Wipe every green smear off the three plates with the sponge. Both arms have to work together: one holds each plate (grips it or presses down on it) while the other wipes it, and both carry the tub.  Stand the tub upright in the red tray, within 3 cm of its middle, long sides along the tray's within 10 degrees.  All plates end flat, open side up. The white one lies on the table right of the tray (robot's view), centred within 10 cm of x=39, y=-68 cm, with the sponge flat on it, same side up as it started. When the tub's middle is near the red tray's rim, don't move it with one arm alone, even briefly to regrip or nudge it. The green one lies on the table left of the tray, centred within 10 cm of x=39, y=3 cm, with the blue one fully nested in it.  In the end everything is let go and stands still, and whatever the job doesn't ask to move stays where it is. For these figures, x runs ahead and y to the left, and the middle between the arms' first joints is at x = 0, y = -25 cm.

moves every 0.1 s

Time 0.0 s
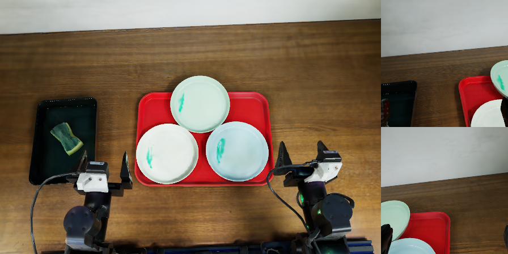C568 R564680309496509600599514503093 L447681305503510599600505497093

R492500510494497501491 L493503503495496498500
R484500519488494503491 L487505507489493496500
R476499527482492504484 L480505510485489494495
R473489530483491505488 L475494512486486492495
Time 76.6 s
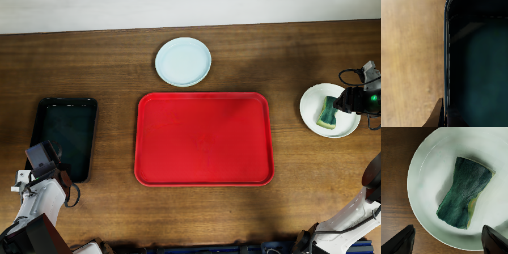C568 R604704343473592530596529497055 L402722294460590519503480598003

R456483501507498502500 L491498503500515501498
R456483500507498502500 L490498504501517500498
R457482500507498501500 L490498505501518500498
R457482500508498501500 L490499507501518500498
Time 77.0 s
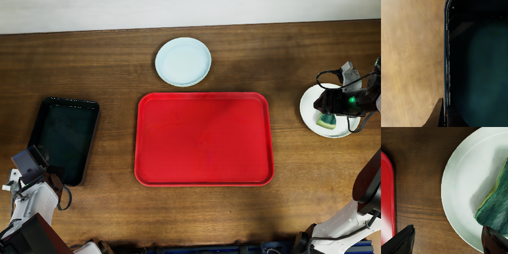C568 R590703343471590532596529503055 L397722294462590523513481597003

R457482501508498502500 L491499509501519500498
R457483500507499502500 L491498511501520500498
R457484499506499502500 L490497512501521501498
R457485499506499502500 L489497513501521501498
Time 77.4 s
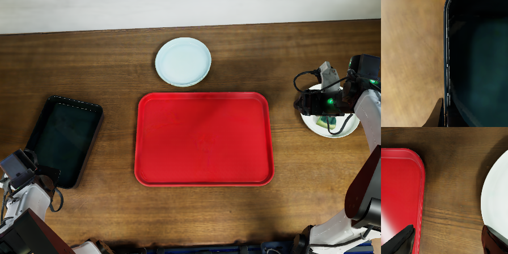C568 R576702343469588535595530509055 L393722295465590527526481595003

R458485499506499502500 L489497514501521501498
R459486499506499502500 L489497514501520501498
R460486498506499501500 L490497514502520501498
R461487498506499501500 L490497514502520501498
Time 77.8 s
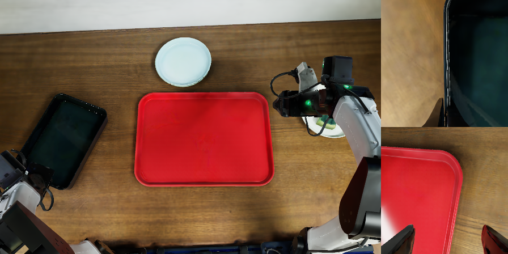C568 R561700343465586537594531516055 L389722297470590532539481590003

R462487498506500500500 L490497515502520500498
R462488498506500500500 L490497515502520500498
R463488498506500500500 L491497515502520500498
R463489499506501501500 L493497514502519500498
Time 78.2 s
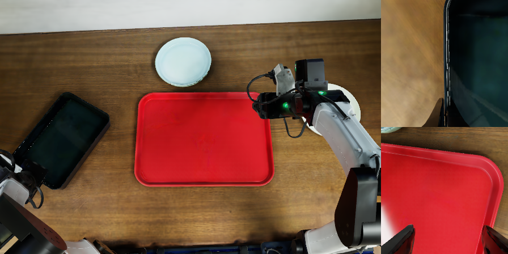C568 R547700343462584539592531522055 L385722300475590536552481584003

R464489499506501501500 L493497514502518501498
R463489499506501501500 L494497514503518501498
R464488499506500500500 L494497514503517500498
R464489499506500500500 L494497513502516500498
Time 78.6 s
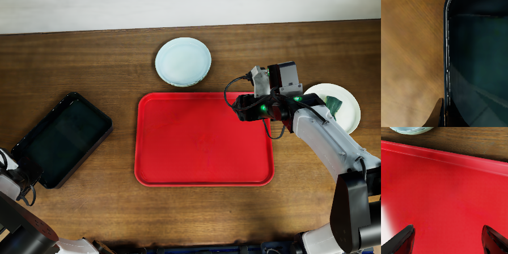C568 R532700342460582540591531528055 L383722302480590539562481576003

R464490500506501501500 L495497513502516500498
R464492500506501501500 L496498513503515500498
R465495500505501500500 L496498513503515500498
R465498500504501500500 L497498512503514500498
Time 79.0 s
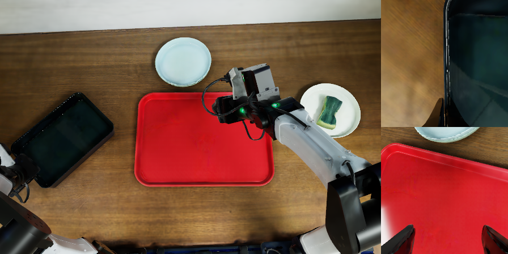C568 R518698341457579543589530534055 L381722305484590541570481569003

R464500501504501500500 L497499512503513500498
R463498504505501500500 L499499509503510500498
R462494506506501501500 L500499507503508500498
R461491508507501501500 L500499505502506500498
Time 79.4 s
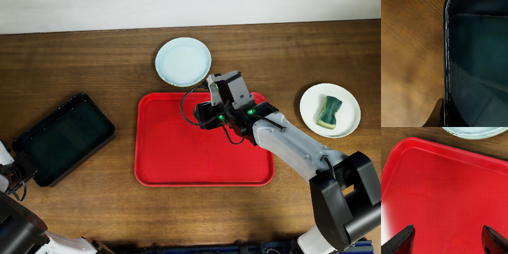C568 R505701340456579542588529538055 L380722306487590542574480565003

R461489509507500502500 L500499505502505500498
R460489509507500502500 L500499505502504500498
R460490509507500502500 L500499504502504500498
R459490508507500502500 L500499504502504500498
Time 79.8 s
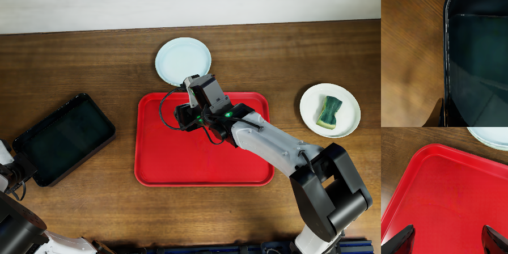C568 R492702340453577543586528544055 L380722307488590543575480563003

R459490508507500502500 L500499503502503500498
R459490508507500502500 L500499502
R459490508507501503500
R458490508508500503500
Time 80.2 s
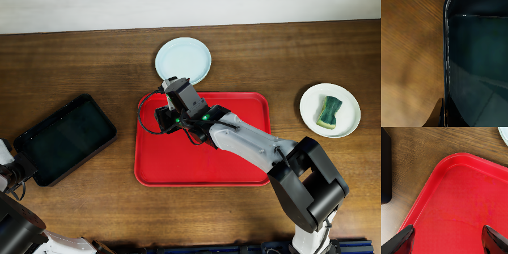C568 R478703340451575544583526549055 L380722307489589544577480561003

R458490507507500503500
R458491507507500502500
R458490507507500503500
R458490507507500503500
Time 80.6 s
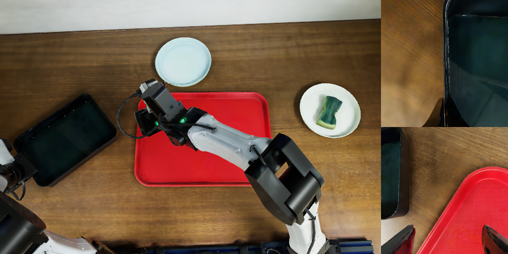C568 R464704339448573545581524554055 L380722307489589544577480561003

R458490507507500503500
R457490507507500503500
R459490506507500503500
R472490506506501502500
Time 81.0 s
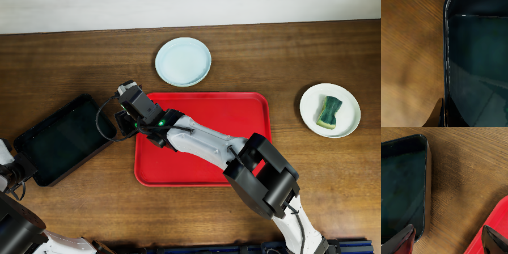C568 R451705340445570546578523558055 L380722307489589544577479561003

R477490505505501502500
R478490506504501502500
R477491506504501502500
R480492504504501502500
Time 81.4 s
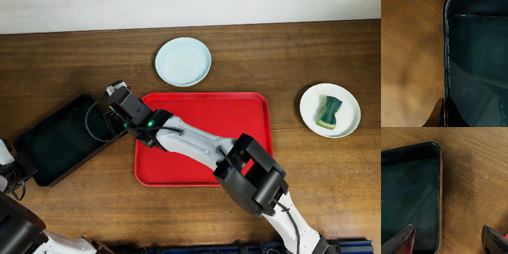C568 R444705340444568547577522560055 L380722307489589544577479561003

R483492503504501501500
R486491504504502501500
R487490504504502502500
R488490504504501502500
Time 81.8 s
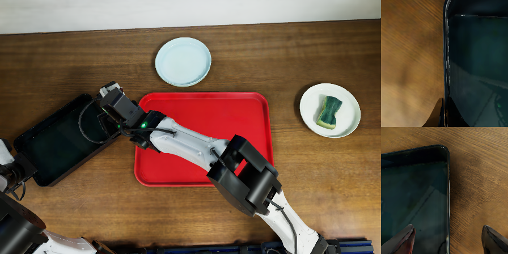C568 R440706340444568547577521561055 L380722307489589544577479561003

R488491504503501502500
R488491504503501502500
R490491503503501501500
R492491503503501501500
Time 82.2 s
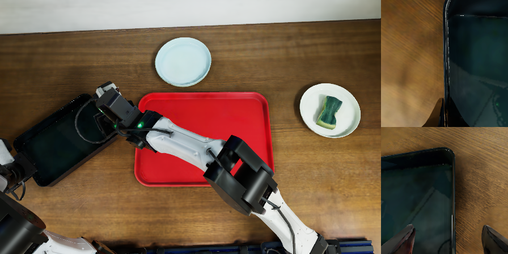C568 R438706340443567547576521561055 L380722307489589544577479561003

R494490503503502501500
R496491504503502501500
R497491504503502501500
R497491503503502501500
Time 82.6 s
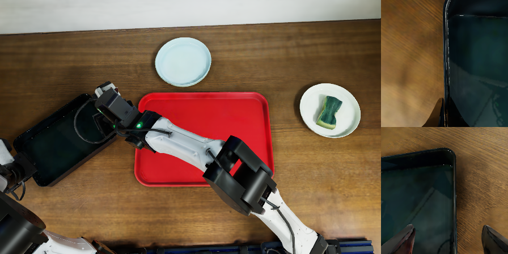C568 R437706340443567548576521561055 L380722307489589544577479561003

R497491503503502501500
R497492503
R498494502
R499497502
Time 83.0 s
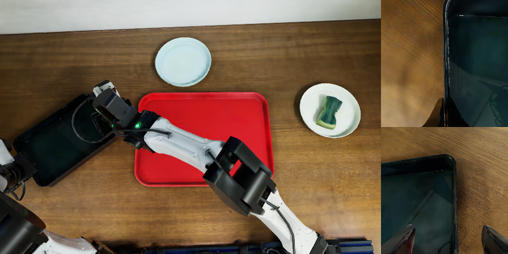C568 R437704341443566550577520561055 L380722307489589544577479561003

hold
hold
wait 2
R498510501
R497520503
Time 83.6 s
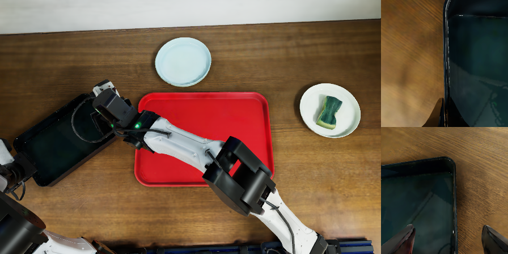C568 R436704342443565551577520561055 L380722307489589544577479561003

R497528503499499500500
R499530502
R500525502
R501520502
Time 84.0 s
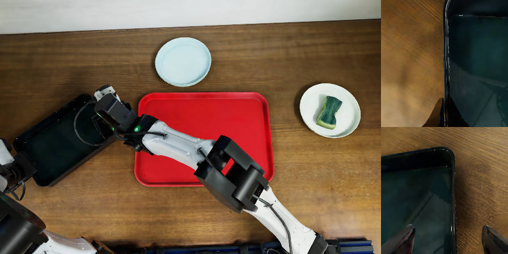C568 R435712342443565551577520561055 L380722307489589544577479561003

R501516502
R501514502
R500512502
R500511502
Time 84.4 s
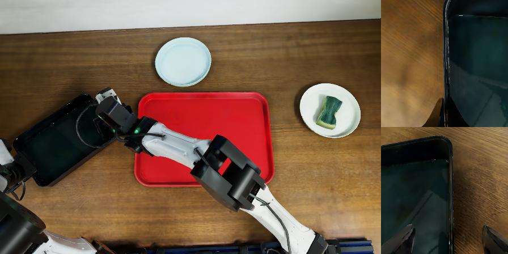C568 R434717343444565550577520561055 L380722307489589544577479561003

R499509502
R499508502
R499504502
R500502502
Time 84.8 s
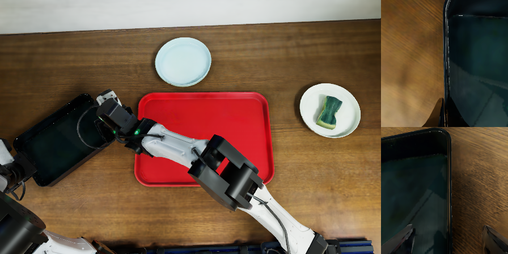C568 R434719343444566550577520561055 L380722307489589544577479561003

hold
hold
hold
hold
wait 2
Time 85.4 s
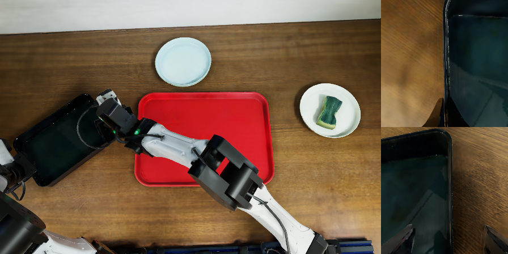C568 R434719343443565550577520561055 L380722307489589544577479561003

hold
hold
hold
hold
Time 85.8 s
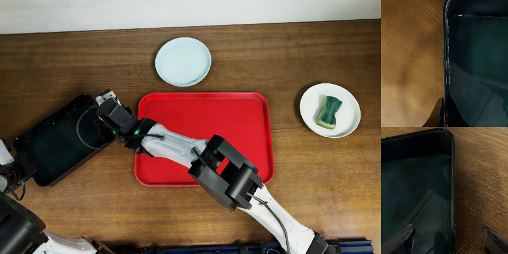C568 R434719342443565549576520562055 L380722307489589544577479561003

hold
R501500502500500500460
R501500502500500500460
R501500501500500500465
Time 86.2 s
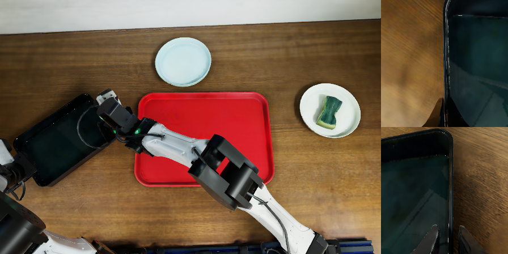C568 R434719343443565550576520561010 L380722307489589544576479561003

R500500500500500500484
R499500498
R499499498
R499499498
R499500498
R499499498
R499496498 L501496500
R499493498 L501492500
R499483498 L500483501
R500473498 L500473501
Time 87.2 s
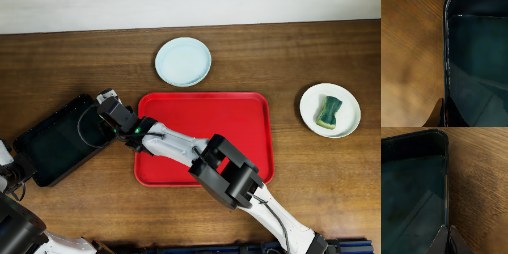C568 R434719343443566549576520561003 L380722306489590543576480562003

R500463499 L498462503
R500453500 L496453507503501502498
R499447503503501502498 L494451512506502503498
R499444505505502503498 L493449516508503504498
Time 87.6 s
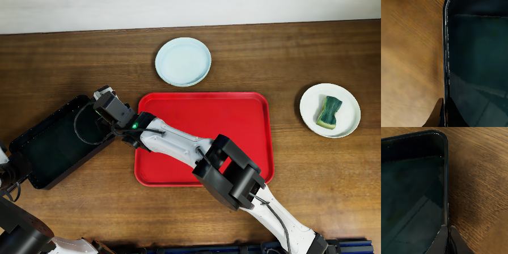C568 R434714342444569545576521562003 L381715303489592537574482565003

R500453505505502503498 L494460516508503503498
R501462505505502503498 L495469516508504503498
R502469505505502503498 L496476515507504502498
R502469504505502502498 L497477515507504502498
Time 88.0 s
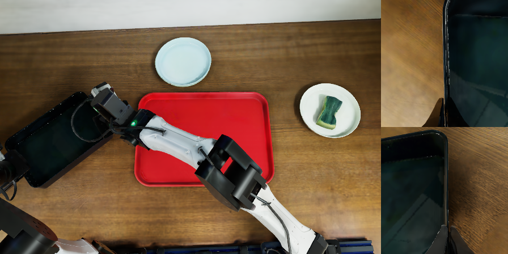C568 R434711342443569545575521562003 L381712303489592538574482565003

R502470504504502502498 L496477515507504502498
R502470504504502502498 L496477515507504502498
R501472504504502503498 L496479514507503502498
R500479502503501502498 L497485510506502502498
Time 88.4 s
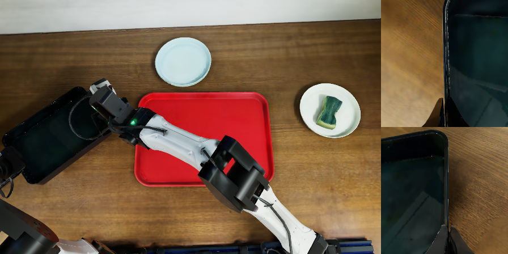C568 R434705343444566550577519561003 L381707306490590542576480562003

R500489500 L498492506503501502498
R499497498 L498497503
R499500498 L498499501
R498500498 L497499500
R499500498 L497499500
R498500498 L497499500
R499500498 L497499500
R498500498 L498499500
R499500498 L498500500
R499500498 L498500500
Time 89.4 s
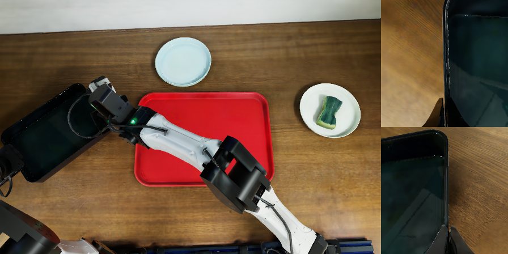C568 R434703344444566551577518561003 L381706307490589544576479562003

R499501498 L498500500
R499500498 L498500500
R511501498499501501498 L509500502499502501498
R524502497499503501498 L519501505499504501498
R537503495499505500498 L530502506499506500498
